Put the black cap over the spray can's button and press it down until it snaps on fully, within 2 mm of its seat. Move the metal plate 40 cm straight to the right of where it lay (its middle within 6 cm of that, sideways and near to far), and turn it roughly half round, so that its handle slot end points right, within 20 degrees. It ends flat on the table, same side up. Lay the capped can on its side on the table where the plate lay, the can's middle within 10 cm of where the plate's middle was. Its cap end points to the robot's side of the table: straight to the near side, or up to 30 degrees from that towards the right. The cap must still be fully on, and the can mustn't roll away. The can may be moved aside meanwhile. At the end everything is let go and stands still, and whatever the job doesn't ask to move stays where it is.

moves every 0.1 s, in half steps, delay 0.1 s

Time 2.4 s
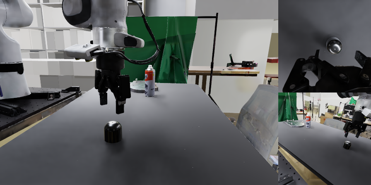C514 R483544379499600499438500579088e407402425

R506496496
R504498497
hold
hold
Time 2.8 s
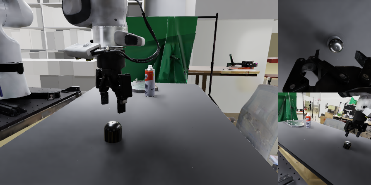C514 R484544378500600499438501579088e407402425

hold
hold
hold
hold
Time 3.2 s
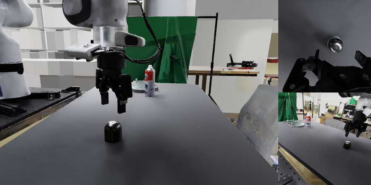C514 R484544378500600500438500579088e407403424

hold
R498514504
R498528508
R497556510
R499580511
R502588505
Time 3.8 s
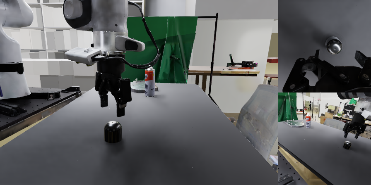C514 R483549380498600501438498578088e410405423

R504590500
R508572497
R512556495
R512532493
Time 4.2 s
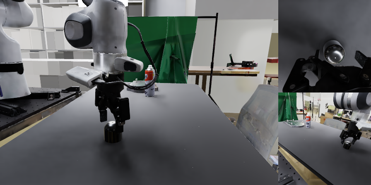C514 R482561381498600502438497578088e415410420

R512514493
R512504495
R509498495
R506500496
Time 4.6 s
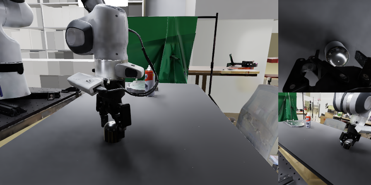C514 R483563380499600501438498578088e417412419

hold
hold
R496502503
R495502502
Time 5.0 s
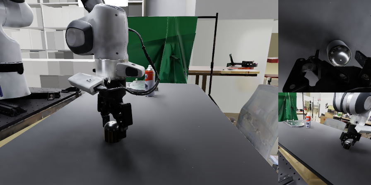C514 R484563380500600500438500579088e417412419

R495500502
R495500502
R496498500
hold
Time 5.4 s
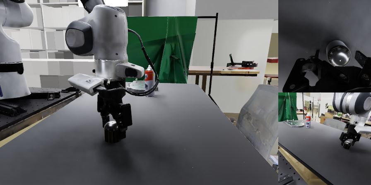C514 R483563380500600500439500579088e417412419

hold
hold
R498496499500498500460
R498496499500498500460
R498496499500500500460
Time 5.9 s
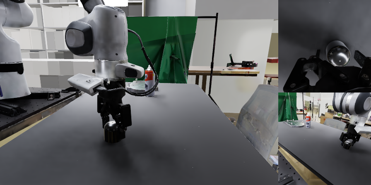C514 R483563380500600500438500579074e417412419

R500496500500500500460
R499496502500500500460
R499496502500500500460
R499498502500500500460
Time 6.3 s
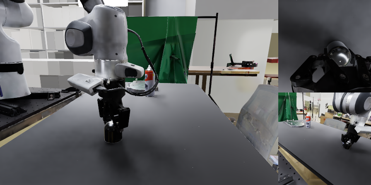C514 R483563380500600500438500579052e417412419

R499498502500500500460
R499498502500500500460
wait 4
R500486500500496500490
R500472500500492500490
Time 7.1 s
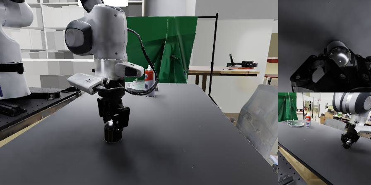C514 R483563380500600500438500578052e416411419

R503434508500482500490
R500400518502472501490
R506376556503460504490
R510362589503452504490
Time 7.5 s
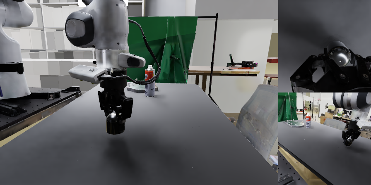C514 R486553382501600499430502572052e411406423

R516382630503448504490
R519408656502448505490
R521432671502450505490
R523446674500450504490
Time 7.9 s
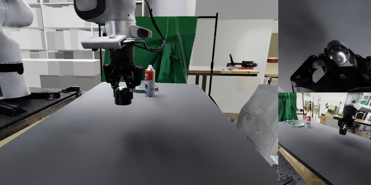C514 R491536403502600500415502553051e403398431

R527452672500450504490
R527452667500452504490
R531450664500452504490
R531448663500452504490
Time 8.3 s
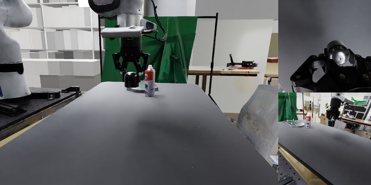C514 R495530427502600500406502534051e400395439

R536446663500452504490
R542444663500452504490
R547446663500452504490
R548448664502452505490
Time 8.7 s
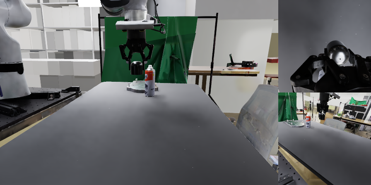C514 R500523453502600499401502511051e399393445

R550450665502452505490
R554456667502454505490
R558468671501454507490
R560480677503452508490
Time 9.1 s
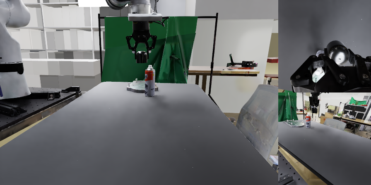C514 R505512481503600498401503486051e402395451

R564494678503452508490
R565506677505450509490
R559528652505458509490
R552548626504464511490
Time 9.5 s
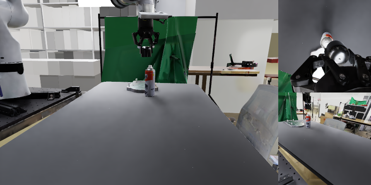C514 R511509503504600498406503466051e408399455

R541560580502478510490
R532564549502486510490
R523550525503492508490
R520532514501494507490
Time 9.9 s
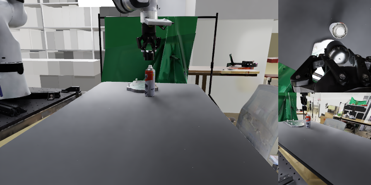C514 R514515514502600499410502457051e417405458

R516518512502496505490
R514510512501496503490
R512510512500496504490
R510512512500496504490
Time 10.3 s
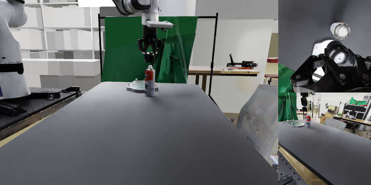C514 R516517515502600500410501456051e419407458

R508512511500496504490
R505512507
R503508504
hold
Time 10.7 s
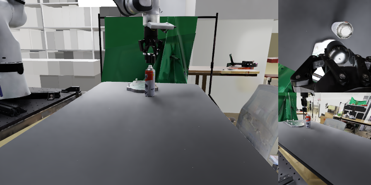C514 R517519516500600499411500455051e421409458

hold
R498494499
R497494501
R496496500
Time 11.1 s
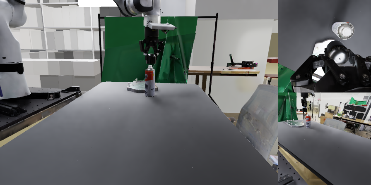C514 R517519516500600499411500454051e422409459

R496498500
R496498500
R496498500
R496498500
R496498500
R494492486
R494486471
R492482443
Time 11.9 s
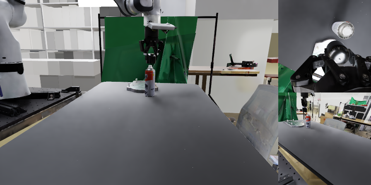C514 R517519516500600500411500455051e421409458

R488478420
R485484417
R484490423
R484496450
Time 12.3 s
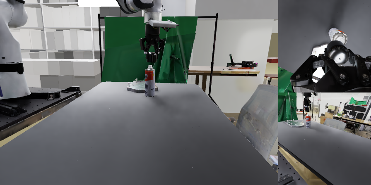C514 R517516507499600500411499455051e419407456

R486498475
R489500490
R492500498
R495500497
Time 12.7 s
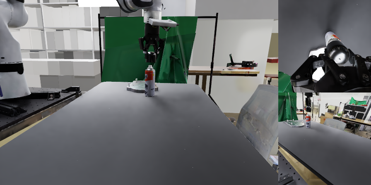C514 R516516502498600499411498455051e417405454

R496498498
hold
hold
hold
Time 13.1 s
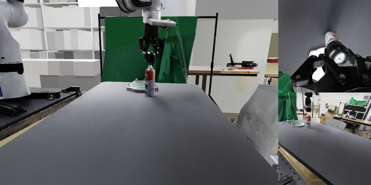C514 R516516502499600499411499455051e417404454

hold
hold
hold
hold
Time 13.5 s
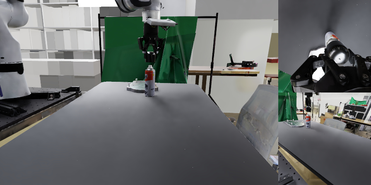C514 R515516502500600500411500455051e416404454

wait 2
R502510501
R503518499
R503530499
R504542500
R507546499
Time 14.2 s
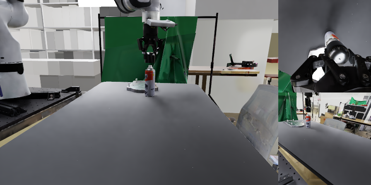C514 R515517502500600500411500455051e416404454

R509548500
R511544496
R512540495
R512538493
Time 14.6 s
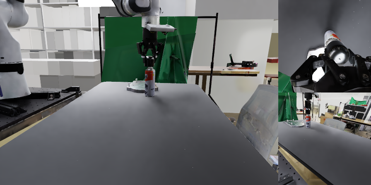C514 R514522503499600502411500455051e418405453

R514536494
R514536494
R514538494
R512540493495500497490
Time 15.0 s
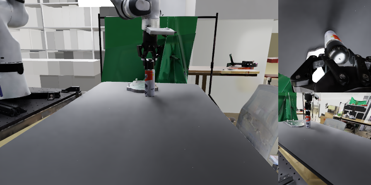C514 R514526503499600502411500455051e419407453

R512542495495500497490
R507548495494500499490
R507556495494500499490
R507562495
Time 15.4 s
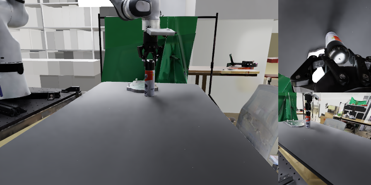C514 R515527502500600503411501454051e420407453

R507560495494502499490
R506554496494502499490
R505550494493502501490
R505550494493502501490
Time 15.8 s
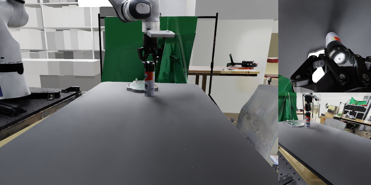C514 R515528503500600503411502454051e420408453

R505550494493502501490
R505538494493500501490
R505526494493500501490
R505508494493500501490
R504490493493500501490
R504478493493500501490
R504466493493500501490
R504468493493500501490
R503472495493502501490
R503480495495502502490
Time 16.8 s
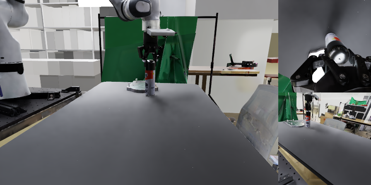C514 R515526502501600502411502454051e420407453

R500486496495502502490
R500488496494502504490
R500490496494502504490
R502490496
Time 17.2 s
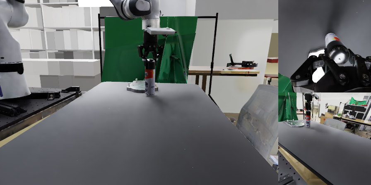C514 R515525502500600502411501454051e419407453

R505492498
R504496500
hold
hold
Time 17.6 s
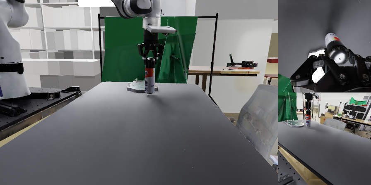C514 R515523502499600501411500455051e419407453

R503504499
R503504499
R502504496
R502504496
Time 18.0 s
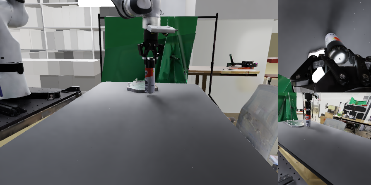C514 R515523502500600499411499455051e419407453

R501504498
R501504498
R503504499
hold
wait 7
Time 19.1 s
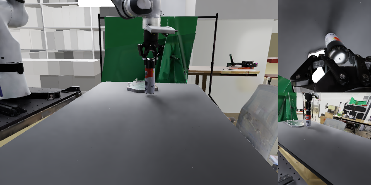C514 R516524502499600499411499455051e419407453

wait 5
R499490502503498499490
R500480500503496499490
R499450502503492499490
R496422500502490501490
R464400509501484503490
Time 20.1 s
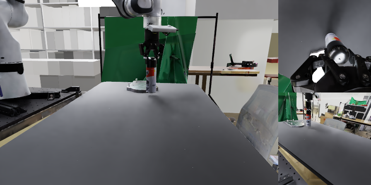C514 R517522502501600500411500453051e419406454

R430386519501480503490
R377410537503478504490
R332442547503476504490
R301474547500476504490
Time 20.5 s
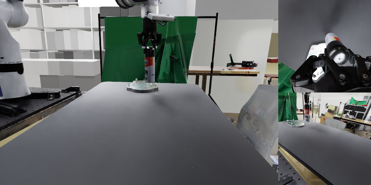C514 R510507509501600501417501444051e410400455

R289492543498476504490
R297498536498478499490
R307498530499480497490
R334502516499482497490
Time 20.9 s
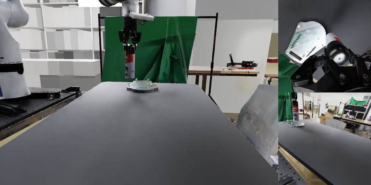C514 R485507519498600501424499435051e396392459

R358506508498486495490
R399524497498490495490
R431540491500496496490
R461556485
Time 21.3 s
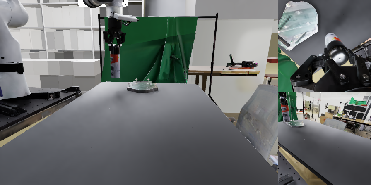C514 R466508524499600499430498428051e382388462

R477564484
R486570487
R492574489
R495568491
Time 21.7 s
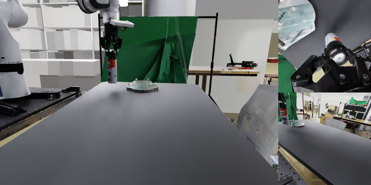C514 R463516524499600500431499427051e382389462

R497560492
R498548490
R499538488
R499532488
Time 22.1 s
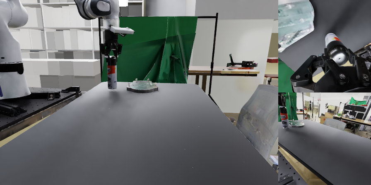C514 R462524524499600500431499427051e389390461

R496528489
R496522489
R496516489
R496512489499504497537
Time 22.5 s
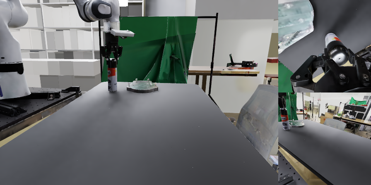C514 R463527524499600500431499427051e392391461

R496508489499504497537
R496506489499504497537
R494506490499502497528
R492506489498502499519
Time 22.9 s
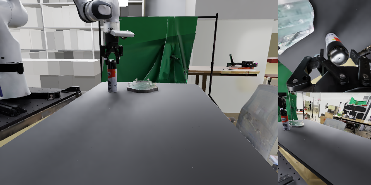C514 R463527524499600500430500428079e392391461

R494504490498500499510
R497500492
R501496494
R503496495
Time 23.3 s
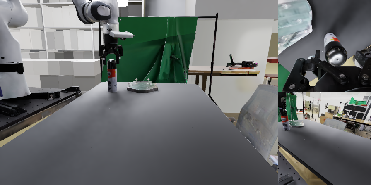C514 R462528523499600500430499428088e392391461

R502496496
R502496496
hold
hold
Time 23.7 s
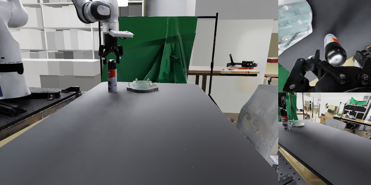C514 R462528522500600500430500429088e392391461

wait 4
R497488501
R497476501
R497440501
R495408502
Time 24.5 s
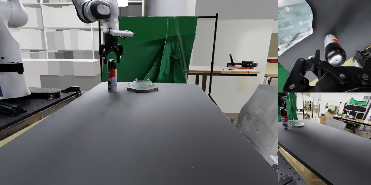C514 R463526522501600499430500428088e389390461

R515392534498492499500
R539388566498482495500
R561426606495472491500
R581466629495462491500
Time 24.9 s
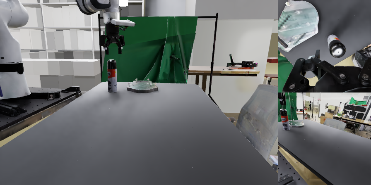C514 R467512526506600498434502425088e384389462

R594512644494460490500
R599548656495458493500
R604580656495460496460
R606600650495462497460
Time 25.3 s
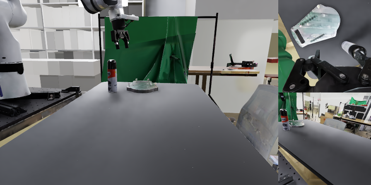C514 R479508544519598496454505411086e397394464

R604618642493466496460
R602628637492466494460
R597638633491466491469
R595642629489464490479
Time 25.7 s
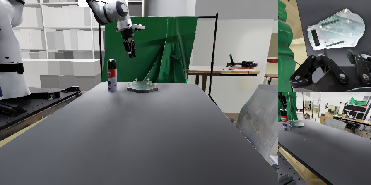C514 R494522564527596498475505403045e418411474

R587642618488462488489
R580642609488464488500
R563638585493474492500
R548632566495484496500
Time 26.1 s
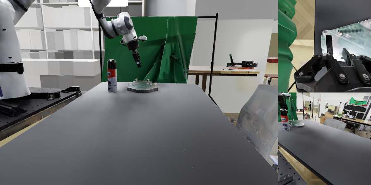C514 R503537576533594498491501400033e426427484

R533612545498492499500
R524592532
R516564526
R512544521
